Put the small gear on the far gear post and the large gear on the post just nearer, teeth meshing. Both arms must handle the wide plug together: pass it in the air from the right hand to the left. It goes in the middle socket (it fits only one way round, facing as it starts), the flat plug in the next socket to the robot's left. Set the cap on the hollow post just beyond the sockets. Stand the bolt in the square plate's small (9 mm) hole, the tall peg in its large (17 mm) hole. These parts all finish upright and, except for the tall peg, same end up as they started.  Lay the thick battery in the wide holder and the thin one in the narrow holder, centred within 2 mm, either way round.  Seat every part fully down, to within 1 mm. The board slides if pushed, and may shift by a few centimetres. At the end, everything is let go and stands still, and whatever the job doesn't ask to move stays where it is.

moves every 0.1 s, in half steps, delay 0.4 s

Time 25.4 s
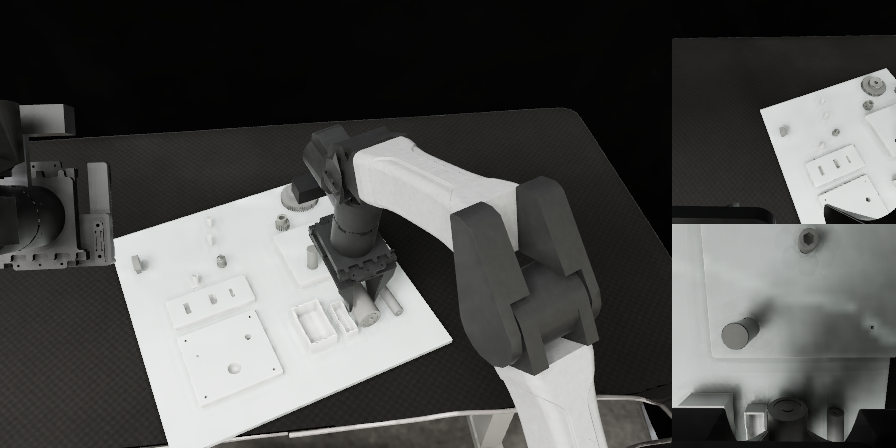C546 R506675377492598515591501542029 L427628361494569573600500508074

hold
hold
hold
R505482490496500498500
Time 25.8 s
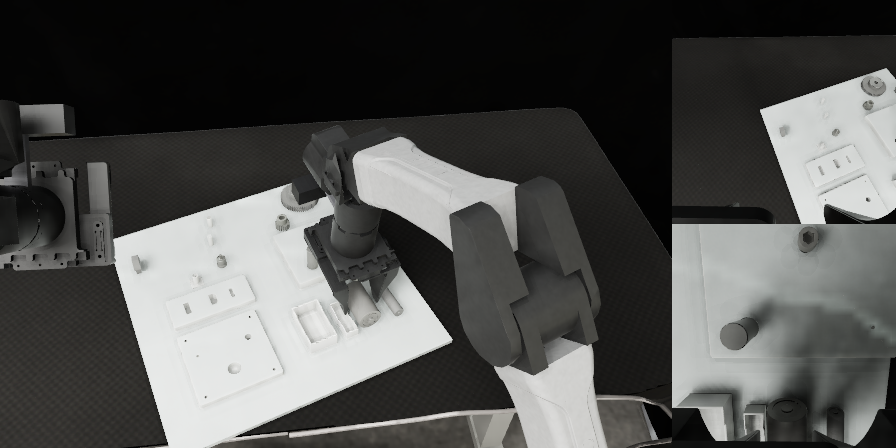C546 R506676377492598515591501542045 L427628361494569573600500508074

R510466479494500496500
R505448484498498498500
R501436492504498500500
R500442498506500502500
R498452500506500502500
R500460496
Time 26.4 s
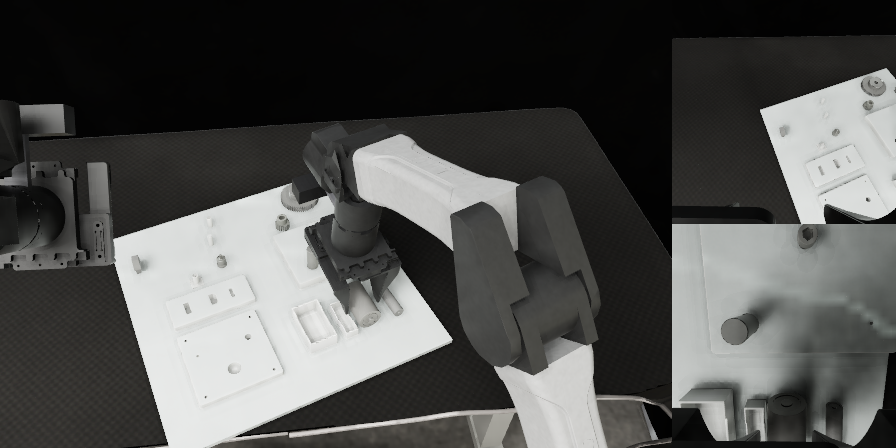C546 R507674376493599514591501542045 L427628361494569573600500508074

R500464496
R500466498506498502500
R498466500506498502500
R498466500508498503500
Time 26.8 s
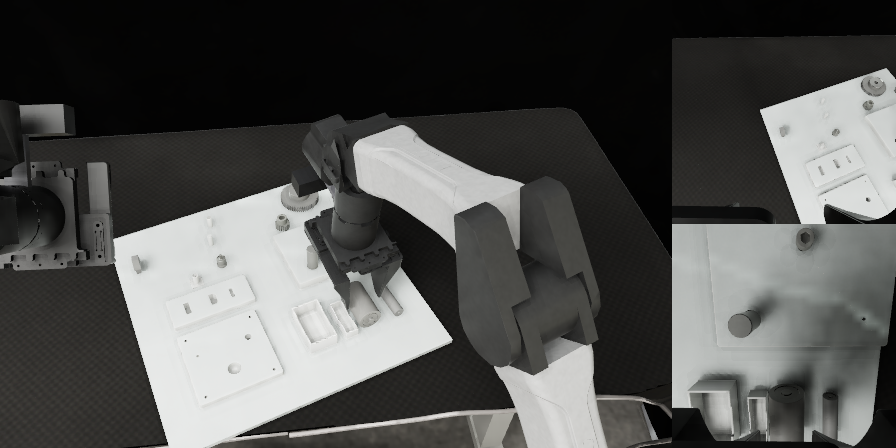C546 R507671376493599513591501542045 L427628361494569573600500508074

R498470502508498503500
R498478502506498502500
R498492500
R500506500
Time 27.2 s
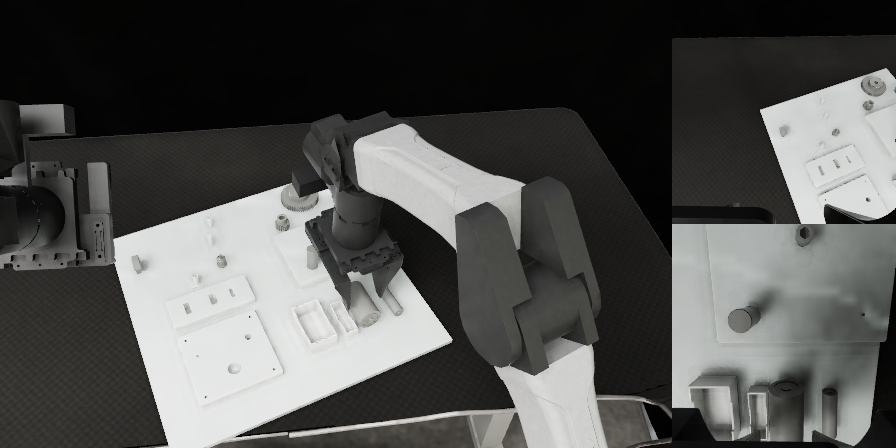C546 R507670375494599513591501542045 L427628361494569573600500508074

R502510500
R502510500
R502510500
R502510500
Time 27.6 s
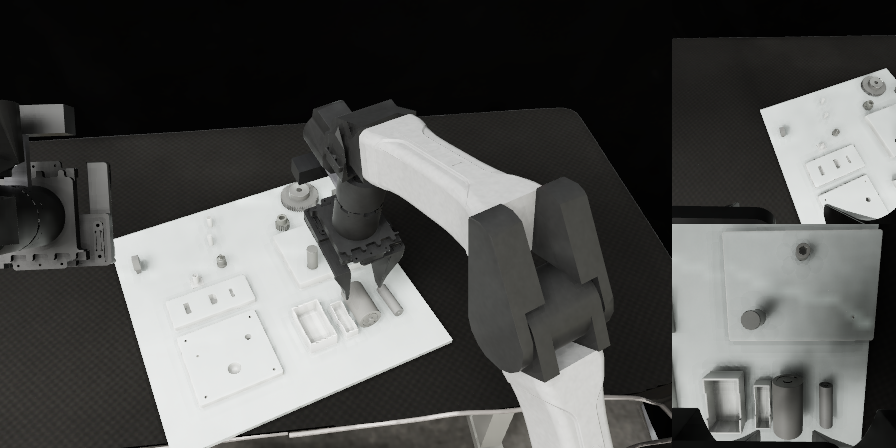C546 R506666375491598516591501542045 L427628361494569573600500508074

R502510500
R502510500
R502510500
R502510500
R499522508500498500500
R497532516502496502500
R497536518
R497542518
R497544514
R499544512
R502544506
R502544500496500500500
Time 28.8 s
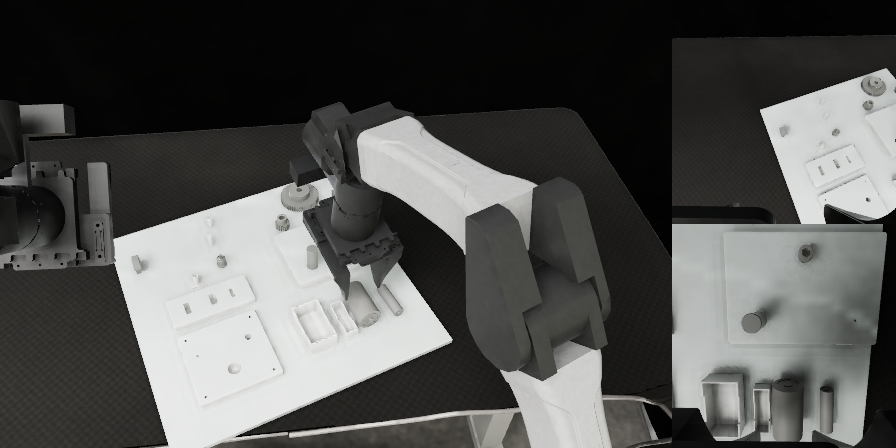C546 R506667376491598517590501544045 L427628361494569573600500508074

R502542496
R502538498
R504534498
R502528500
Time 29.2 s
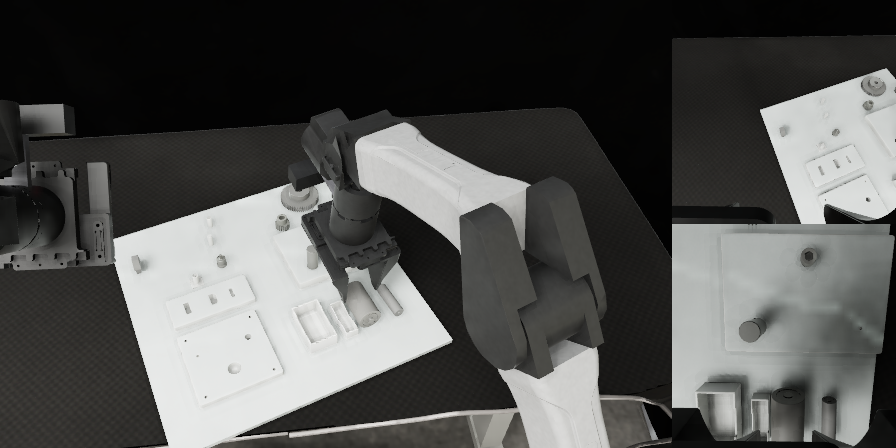C546 R506670377491598517590501544045 L427628361494569573600500508074

R502526502
R500522504
R500522502
R500522502
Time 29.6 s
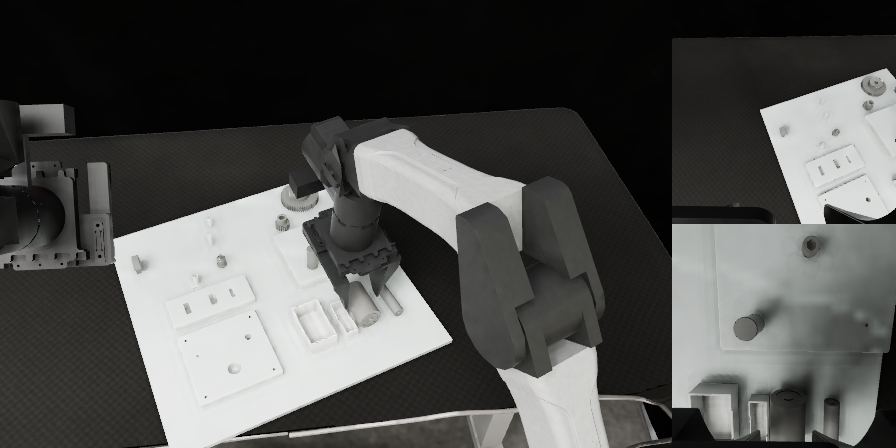C546 R506672376492598516590500544045 L427628361494569573600500508074

R500520500
R500516500
R500508502
hold
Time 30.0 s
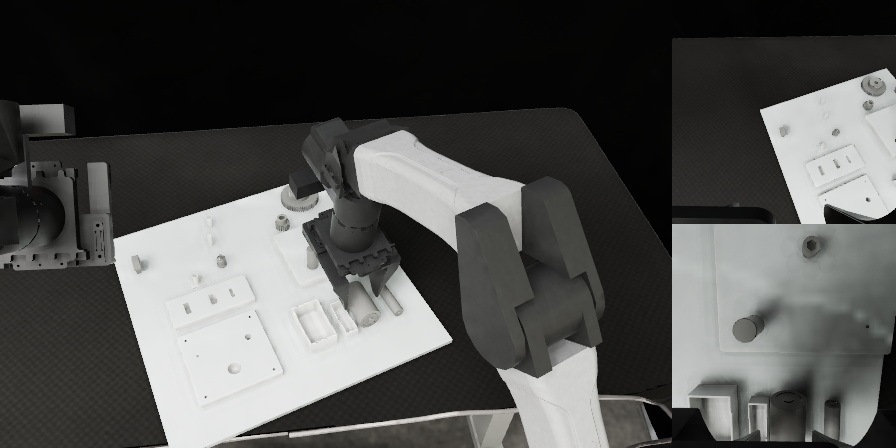C546 R506673377492598516590500544045 L427628361494569573600500508074

hold
hold
hold
R502500500498500500474
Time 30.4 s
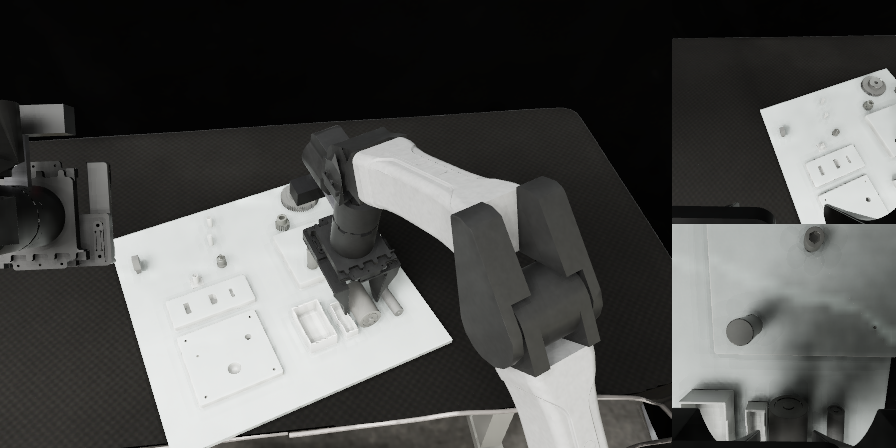C546 R506675377492598516590500544045 L427628361494569573600500508074

R500500500498500500474
R498500498498500500486
R500500500500500498490
R500500500500500498490
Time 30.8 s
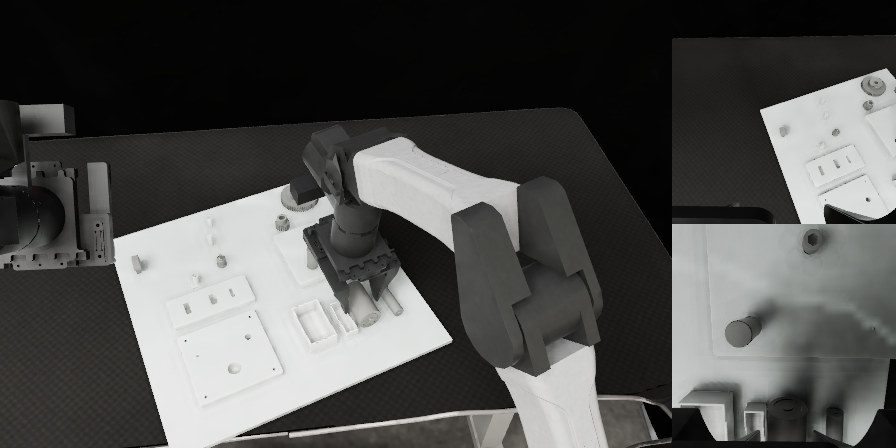C546 R506675377492598516590500544039 L427628361494569573600500508074

R500500500500500498490
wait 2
R498500498498500500517
R498500498498500500517
R498498498500500500514
R498492498
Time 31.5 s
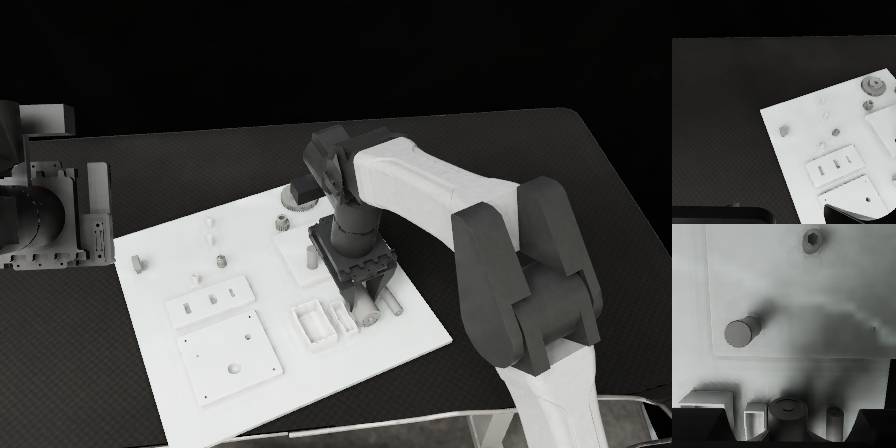C546 R506675377491598516590501544029 L427628361494569573600500508074

R498486500
R500488500
R500486500
R505472490498500500500
